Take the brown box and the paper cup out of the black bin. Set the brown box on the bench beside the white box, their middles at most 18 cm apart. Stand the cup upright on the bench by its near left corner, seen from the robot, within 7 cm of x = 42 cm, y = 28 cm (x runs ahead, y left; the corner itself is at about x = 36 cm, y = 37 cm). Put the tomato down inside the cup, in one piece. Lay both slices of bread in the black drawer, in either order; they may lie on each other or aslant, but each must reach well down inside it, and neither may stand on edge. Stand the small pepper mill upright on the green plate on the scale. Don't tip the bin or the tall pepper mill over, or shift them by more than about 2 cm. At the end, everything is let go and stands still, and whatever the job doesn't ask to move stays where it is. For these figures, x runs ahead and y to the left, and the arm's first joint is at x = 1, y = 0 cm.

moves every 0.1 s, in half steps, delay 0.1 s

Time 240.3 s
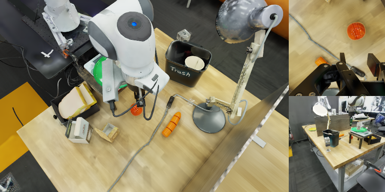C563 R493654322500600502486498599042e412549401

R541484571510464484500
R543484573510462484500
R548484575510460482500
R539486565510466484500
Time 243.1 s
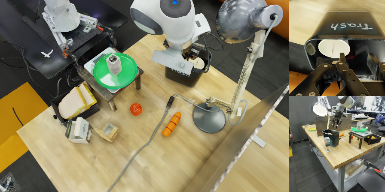C563 R536651369524592531413507548042e417554398

R508492516508492498500
R506492516508492498500
R506492516508494498500
R506492516508494498500
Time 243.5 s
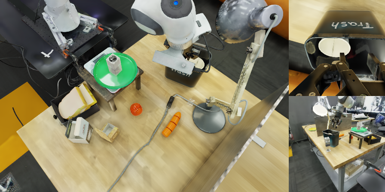C563 R537651369524592532412507547042e417554398

R506492514506494498500
R504494508
R502498504
hold
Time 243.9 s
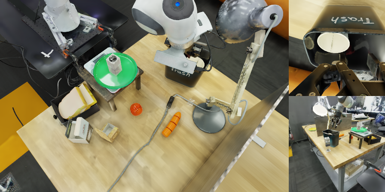C563 R537650371524591535411507545042e418555398

hold
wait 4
R502518516494516502500
R505538532488530502500
R513566542488528502500
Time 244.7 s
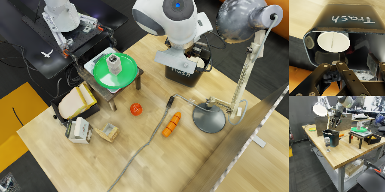C563 R538650371526590535412507547042e418555398

R509584544488520504500
R505584534488514506500
R506584522490510504500
R512584516490508502500
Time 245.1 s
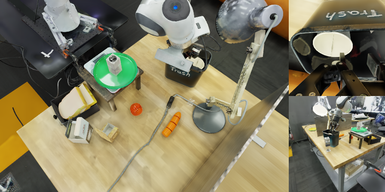C563 R542661379528591531416507554042e421556399

R516584512492506502500
R518584510492504500500
R516568506492504500500
R514552502492504500500
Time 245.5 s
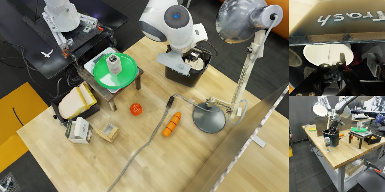C563 R543673383527592530417507555042e425560398

R512530494494504500460
R508514490494504500460
R508506486492504500461
R504504486492504500471
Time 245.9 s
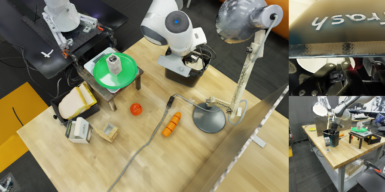C563 R544677384527591530417507555024e427563398

R504504488492504500481
R502506490492504500491
R500506492494504500494
R498506492496502502495
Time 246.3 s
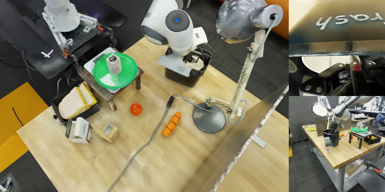C563 R545677383528592528417508555006e427563398

R496506494498502502495
R494506494
R494506494
R494506494
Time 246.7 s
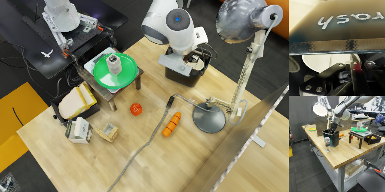C563 R546677383528592527418508556005e427562398

R494506494
R490480496
R488454498
R474412505
R458372515
R441346529
R439376533
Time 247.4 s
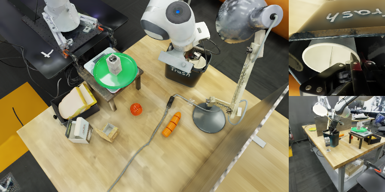C563 R546668381529592525418510557005e425558400

R429380539
R425384548502498504495
R419372554504498504495
R413360554504496504495
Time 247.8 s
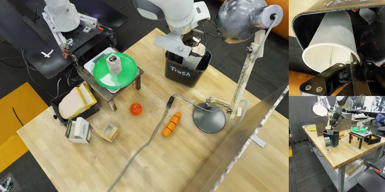C563 R541650383530592525419511558005e417546406

R407356552502494506495
R423398542500494506495
R441442533498494506495
R459482529500494504495
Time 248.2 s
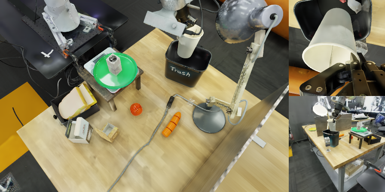C563 R533631387530592525419510558005e409535415

R471500529504494502495
R478502524506494500495
R482498520506494500495
R486494516
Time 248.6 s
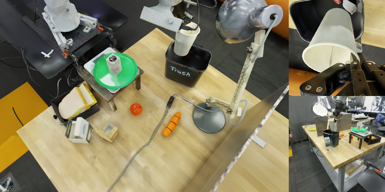C563 R530630389528593525419509557005e407533419

R490492512
R494494508
R496496504
hold
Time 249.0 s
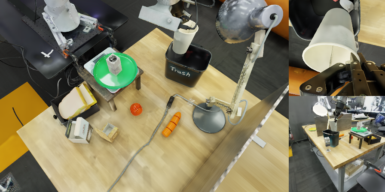C563 R528630390528592527418508556005e407532420

hold
hold
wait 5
R491494526502492500495
R477490552504484498495
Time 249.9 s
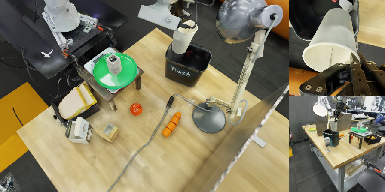C563 R528629391527592527417508556005e406531421

R463484575504478498495
R465486557500484500495
R457492559496482502495
R453498565496480502495
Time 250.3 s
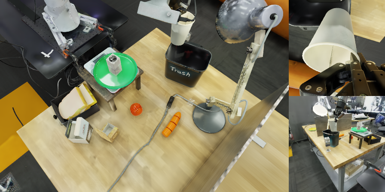C563 R525627400526590533413508548005e404529425

R449500575498476502495
R445516575498474502495
R445532571496472502495
R451540557496474500495
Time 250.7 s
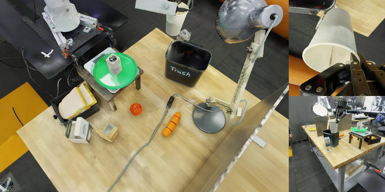C563 R519627412522589539407507537005e404525434

R455552553496474500495
R459558549498474500495
R467556543498476500495
R475560543500476498495
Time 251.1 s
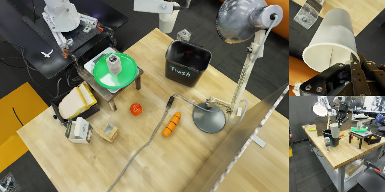C563 R512635422516589542403506523005e405524440

R481566544502474496495
R485574548502472494495
R485582548504472494495
R487586548506470494495
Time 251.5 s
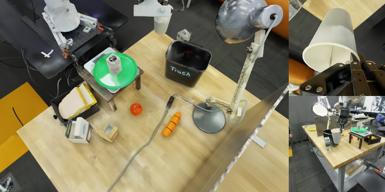C563 R507644429510589544401505510005e405525437

R491580544506472494495
R497586538506478494495
R503588530506486494495
R504588524504490494495
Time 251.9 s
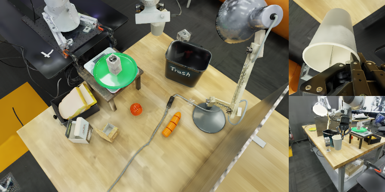C563 R503656435504588547400506498005e406528427

R508576520504492494495
R512568514502494496495
R514558508
R516552504
